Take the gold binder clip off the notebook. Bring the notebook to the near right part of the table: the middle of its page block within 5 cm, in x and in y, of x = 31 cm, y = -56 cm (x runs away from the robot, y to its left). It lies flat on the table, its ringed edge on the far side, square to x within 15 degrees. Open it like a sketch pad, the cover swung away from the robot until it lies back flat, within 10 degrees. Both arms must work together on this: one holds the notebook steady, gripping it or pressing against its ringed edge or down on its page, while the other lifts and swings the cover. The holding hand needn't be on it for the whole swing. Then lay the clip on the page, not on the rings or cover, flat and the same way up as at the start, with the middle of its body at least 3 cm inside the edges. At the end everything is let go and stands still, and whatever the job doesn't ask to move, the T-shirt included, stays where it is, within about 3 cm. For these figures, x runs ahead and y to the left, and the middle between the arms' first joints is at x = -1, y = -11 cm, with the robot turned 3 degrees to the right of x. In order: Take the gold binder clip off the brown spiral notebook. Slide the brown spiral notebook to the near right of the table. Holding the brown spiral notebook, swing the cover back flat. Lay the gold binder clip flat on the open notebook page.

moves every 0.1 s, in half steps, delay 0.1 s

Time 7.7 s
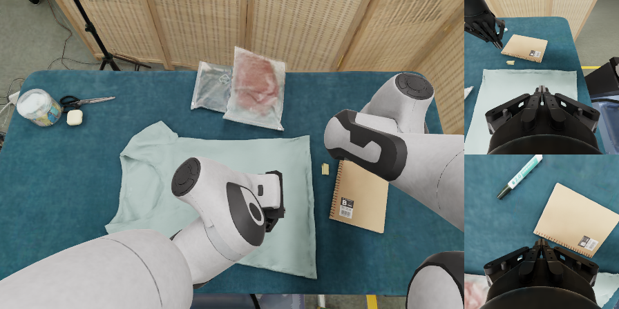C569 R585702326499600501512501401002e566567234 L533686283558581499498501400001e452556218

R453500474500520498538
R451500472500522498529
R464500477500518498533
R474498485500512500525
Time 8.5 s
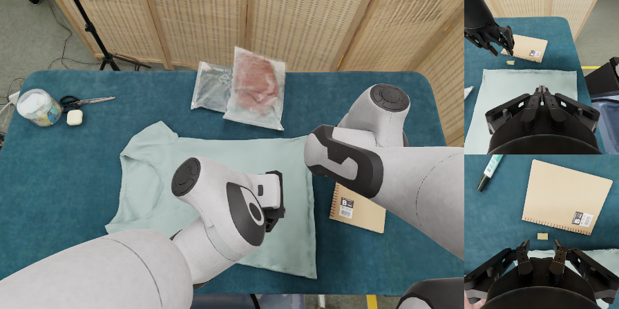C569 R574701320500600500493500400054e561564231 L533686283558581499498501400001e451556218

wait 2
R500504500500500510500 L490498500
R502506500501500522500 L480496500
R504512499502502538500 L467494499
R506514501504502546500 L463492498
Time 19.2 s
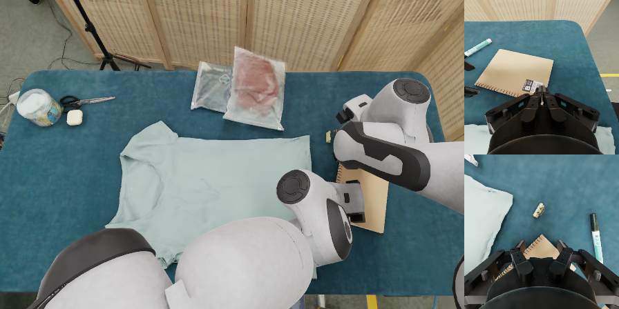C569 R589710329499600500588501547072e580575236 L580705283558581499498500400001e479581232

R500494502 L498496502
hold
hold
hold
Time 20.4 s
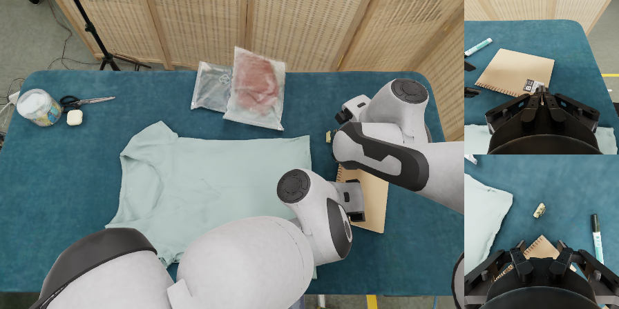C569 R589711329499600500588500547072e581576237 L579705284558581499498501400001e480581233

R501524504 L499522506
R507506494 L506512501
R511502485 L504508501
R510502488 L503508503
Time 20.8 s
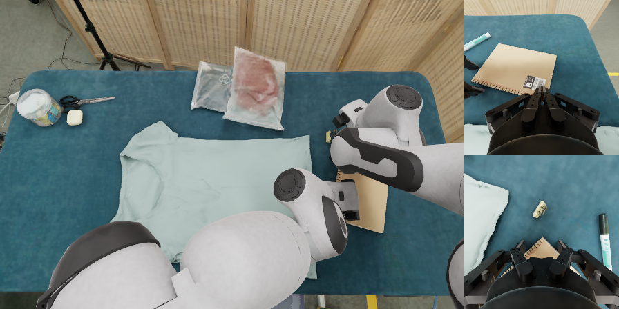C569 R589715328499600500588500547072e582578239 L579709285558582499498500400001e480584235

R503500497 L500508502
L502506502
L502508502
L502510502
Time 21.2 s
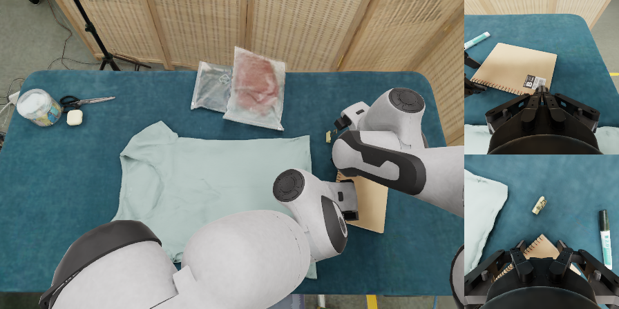C569 R590715327500600500588500547072e582577238 L578710285558581499498500400001e480584235

L502512502
L502512502
L502512502
L502512502
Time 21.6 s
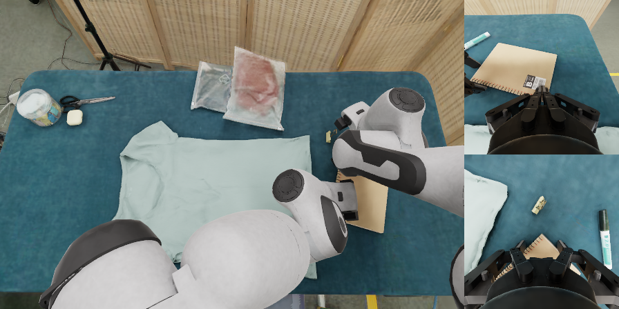C569 R590715327500600500588500547072e582577238 L578710285558581499498500400001e480584235

L502512502
L502512502
L502512502
L502512502
L502512502
L502512502
L502512502
L502512502
L502512502
L502512502
R509500496500506500500 L502508502
R517500494500510500500 L504506499
R529500492500516500500 L503506497
R534498488500520500500 L503506495
R545498480500526500500 L503506493
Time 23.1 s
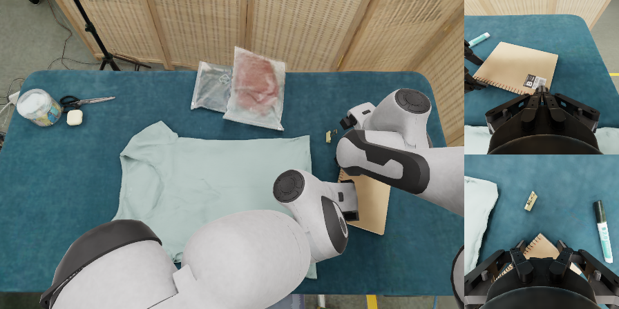C569 R594716326499600500592501539072e583577238 L579710285558581499498500400001e480584235

R550498475502530500500 L502506491
R550500466502532500500 L502506489
R547500463500532500500 L502506489
R542500458500532500500 L499506488
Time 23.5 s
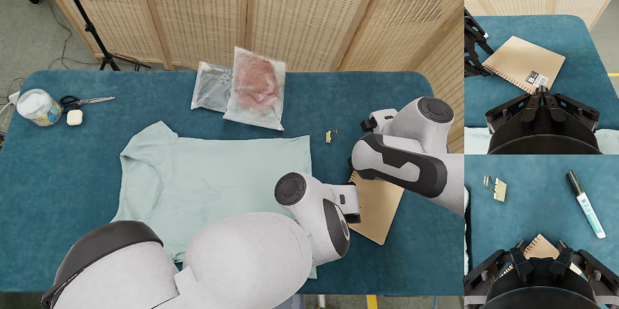C569 R604716321499600500599501516072e584576235 L580710284558581499498500400001e480584235

R541498456500534500500 L497506488
R536498451500534500500 L497506488
R536498449500532500500 L495506489
R531500448502532498500 L495506487
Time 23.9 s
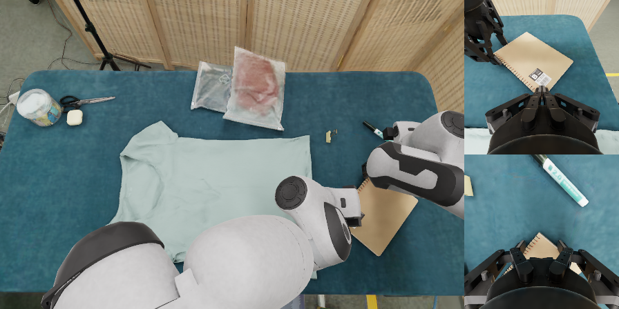C569 R613715312499600500600501491072e585573232 L580710282558581499498501400001e480584235

R527500445502532498500 L495506487
R522500442500532500500 L493506487
R520500442500532502500 L493506487
R515500439500532500500 L493506487
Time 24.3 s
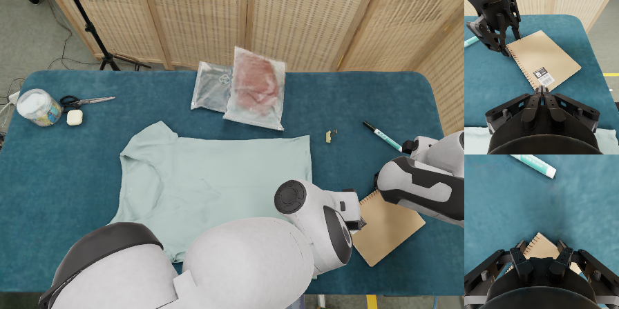C569 R620715301500600501594500467072e585570228 L579710280558581499498501400001e480583234

R513502438500532500500 L493506487
R506500437500532500500 L492506490
R504498438500534500500 L492506490
R500500436500532500500 L490506490
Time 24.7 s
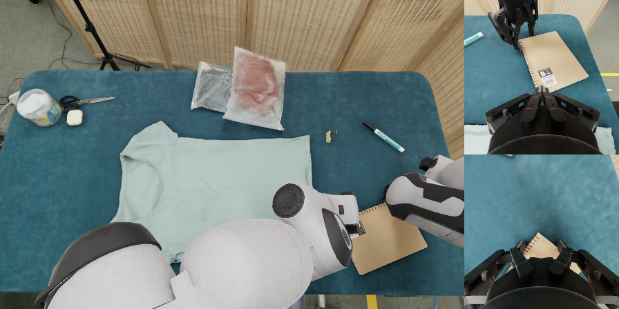C569 R623715289500600501583500444072e585566224 L578710278558581499498501400001e479582234

R497500439500530500500 L490506490
R492500446500528500500 L490506490
R491500453500524500500 L492506492
R490500463500518500500 L492506493
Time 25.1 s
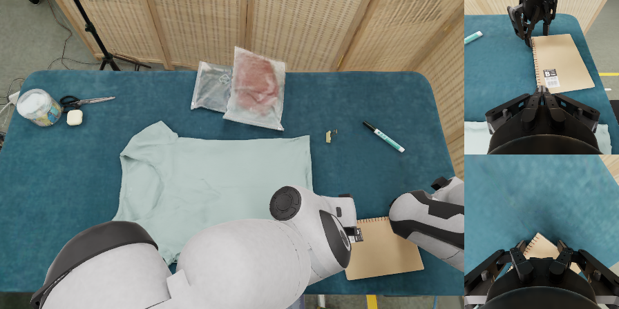C569 R624715278500600501569500427072e583563220 L577710277558581499498501400001e479582234

R490500472500514500500 L492506493
R493500485500508500500 L495506495
R493500495 L495506497
R496500499 L497506497
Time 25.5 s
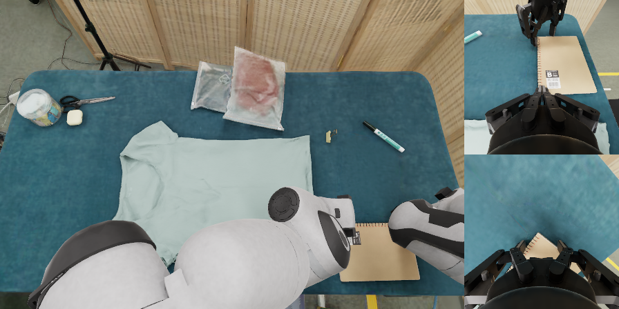C569 R623715273500600501562500422072e582562218 L576710276559581499498501400001e478581235

R496500499 L497506497
R496500499 L497506497
R496500499 L497506497
R496500499 L498506498
R496500499 L498506498
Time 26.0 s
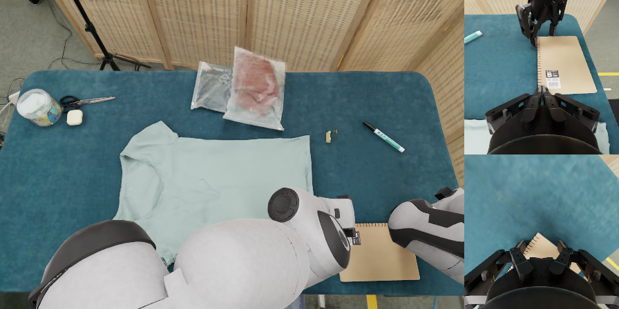C569 R623715273500600501562500422072e582562218 L576710276559581499498501400001e478581235

R496500499 L498506498
R496500499 L498506498
L500506498
L500506498
L500506498
R501494506 L502486500
R507488511 L505468503
R506470507 L529470518500498500499
R505456497500504498500 L551482536500494498499
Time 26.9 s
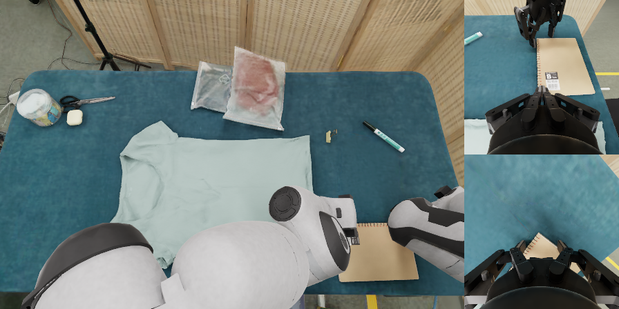C569 R622714274500600500562500422072e580561217 L576707277558581499498501400001e478581234

R487466470496514499488 L556504541
R471484453493522497488 L549506536500496500499
R455498434490530494474 L527498521
R446494424488538492482 L512500508
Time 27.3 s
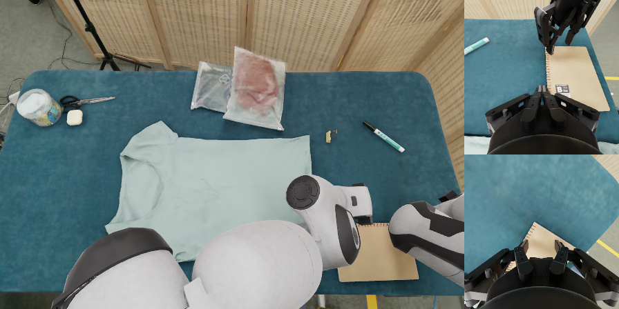C569 R617708267500600496551497414059e575556211 L585707283558581501501500400001e483585233

R438492414486542493465 L502508502
R439492411486542493474 L503508505
R445494418488540492467 L507502505
R446494424488538494476 L507502505
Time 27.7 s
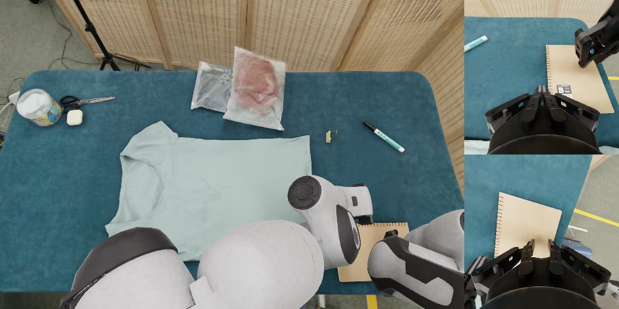C569 R603708249501599485521485403028e567552203 L586710283558582501501500400001e484587233

R461500445493528495476 L505500505
R473508461495518495485 L505500505
R492520483497510497494 L505498505
R502528498 L507498505
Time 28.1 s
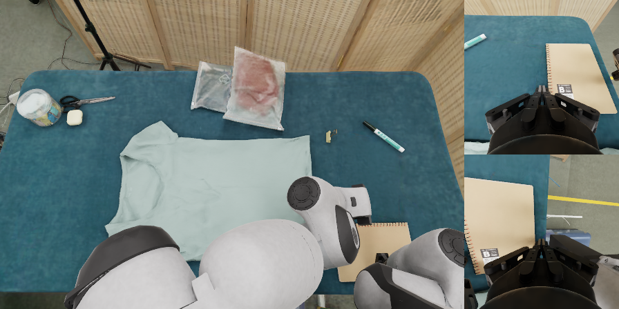C569 R593709237501598479502479402001e564550197 L586711283558582500501500400001e484588234

R510526508 L505498505
R509520504 L505498505
R509508502 L505496505
R509502502 L505494505
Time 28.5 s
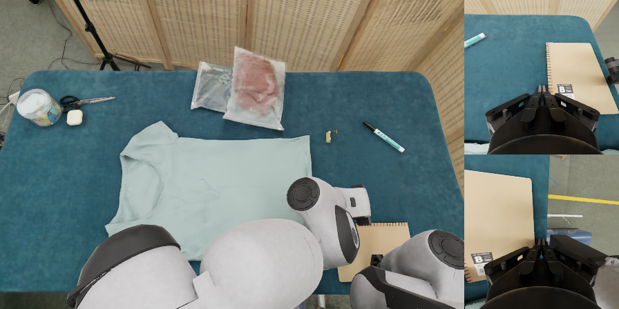C569 R593713237501598479501479402001e567551203 L586712283558581501501500400001e484588234

R509500502 L505494505
R509500502 L505494505
R509500502 L505496503
R509500502
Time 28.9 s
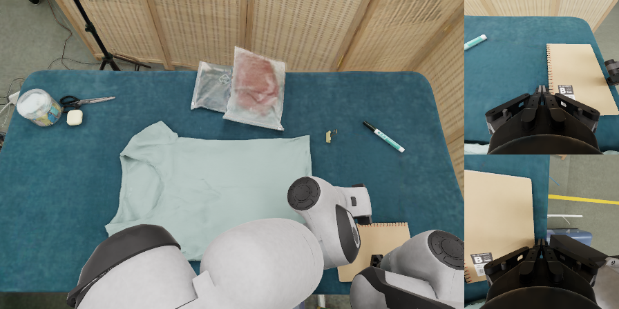C569 R593713237501598479501479402001e567551203 L586711283558581501501500400001e484588234

R507500503
hold
hold
hold
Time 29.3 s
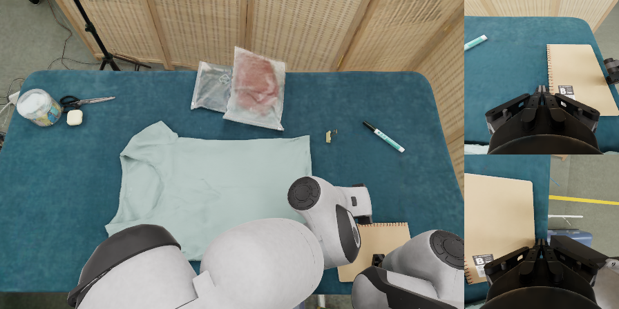C569 R594713238501598479501479402001e567552203 L586711284559581501501500400001e484589234

hold
R499500513500498500499
R498500527
R497500523e500504510 Le500500500
R498500509e503502503 Le500500500
Re503500497 Le500500500
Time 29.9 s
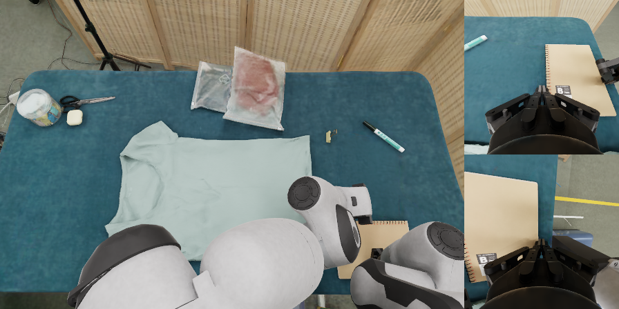C569 R594713241501598479502479402001e567552205 L586711284559581501501500400001e484589234

R499500504500498500499
R497500505e502500500 Le500500500
R497500505e504500499 Le500500500
Re505500497 Le500500500
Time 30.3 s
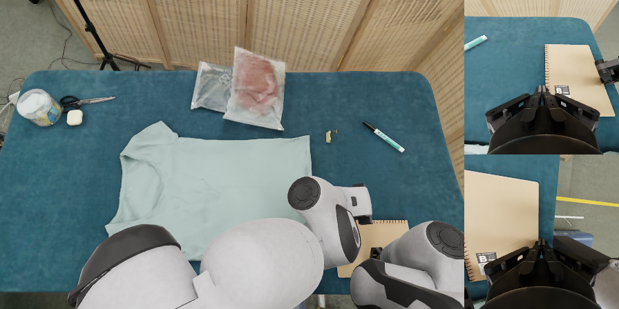C569 R594713242501598479503479402001e568552205 L586711284559581501501500400001e484589234

Re504500499 Le500500500
R499500506
R499500506e502502502 Le500500500
R499500506e504502501 Le500500500
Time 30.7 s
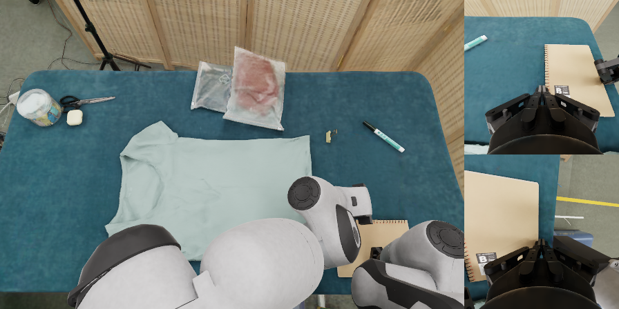C569 R594713242501598479503479402001e568552204 L586711284559581501501500400001e484589234

R500500508
R499500506e504502501 Le500500500
R499500506e506502499 Le500500500
R499500506e506500499 Le500500500
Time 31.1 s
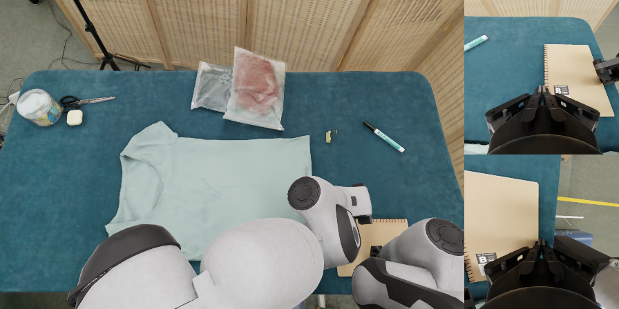C569 R594713242501598479503479402001e569552205 L586711284558581501502500400001e484589234

R498500511
R498494511
R498488511
R498474511
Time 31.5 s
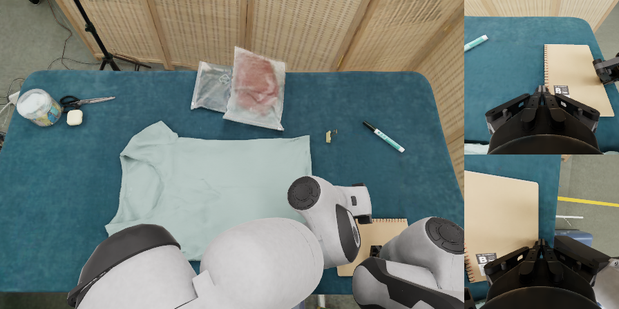C569 R594713243501598478503478402001e569552204 L586711284558581501502500400001e484589234

R498478511
R498488509
R498502509
R498502509
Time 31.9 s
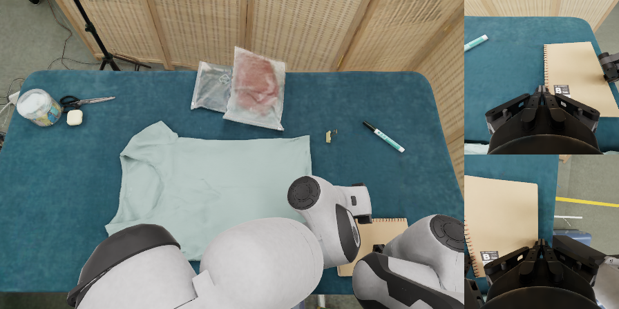C569 R594710243501598478503478402001e566551202 L586711284558581501502500400001e484589235

R498500511
R498498511
R498498511
R500498510
R500498510
R500498510
R500498508
R500498508
R500498508
R500498508 L500500498500500492499
R498498509 L500500498501500485499
R497498513504498501499 L498500498500500482499
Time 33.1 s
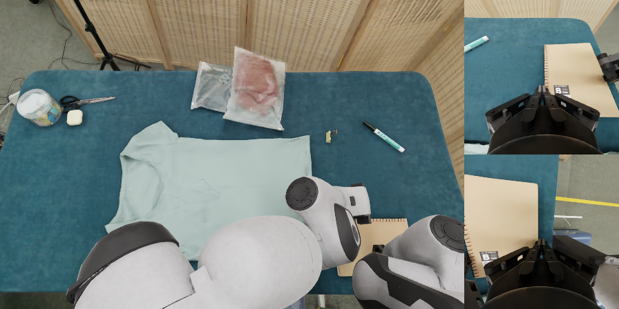C569 R594710243501598478503478402001e566551202 L586711284561579502502501400001e483589236

R498498517506498501499 L500500498500500484499
R498492517 L501502496500500490499
R497484513 L503502493
R497470515 L504502491
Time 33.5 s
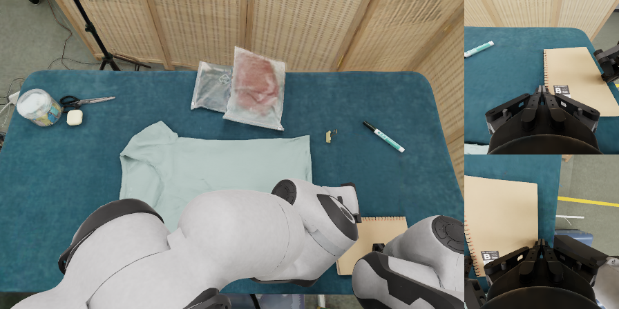C569 R594709244501598480503480402001e565551201 L585711285568573502502501400001e478591244

R498462517 L504502491
R495454524 L502502491
R494450530 L502502491
R495450534 L502502491
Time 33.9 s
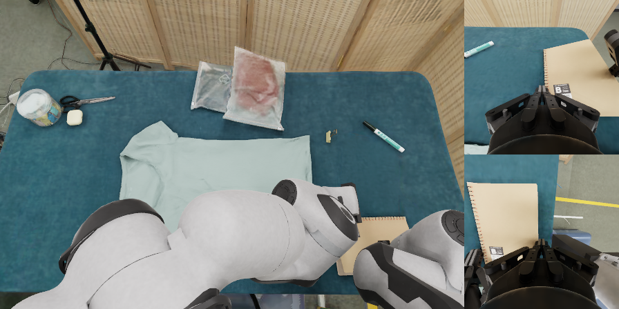C569 R594702245501598480504480402001e559549195 L585711285568573502502501400001e478591244

R495454534 L504502491
R497468531 L504502489
R496476528 L504500489
R496490519 L504500489
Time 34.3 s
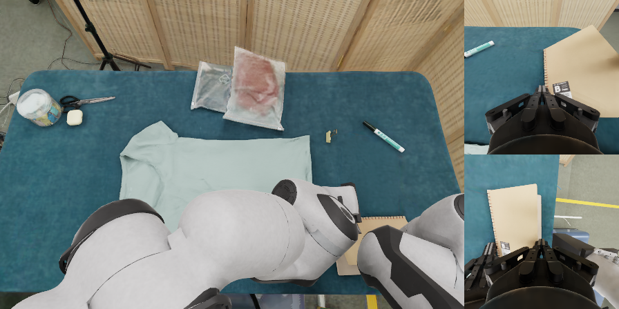C569 R594693250501598480504480402001e553548190 L585711285568573502502501400001e478591244

R497496515 L504500489
R496502511 L504500489
R496502511 L504500489
R496502511 L504500489
R496502511 L504500489
R496502511 L504500489
R496502511 L504500489
R496502511 L504500489
R496502511 L504500489
R496502511 L504500489
R496502511 L504500489
R496502511 L504500489
R497502505 L498500500
R496502501 L492500512
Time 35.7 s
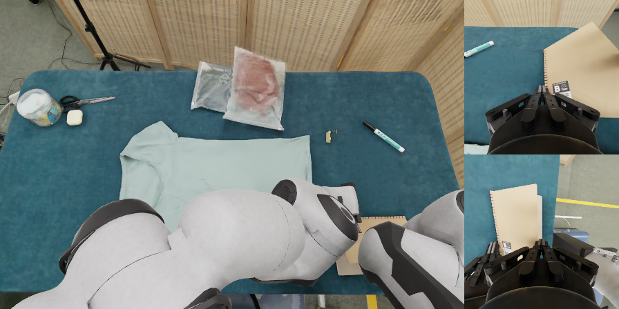C569 R594692250501598480504480402001e552548190 L585711285568573502502501400001e478591244

R497502495 L472494512500504500499
R497500488 L449490509
R499502488504500501499 L421484503500504502499
R500504492511500502499 L410480502500504500499
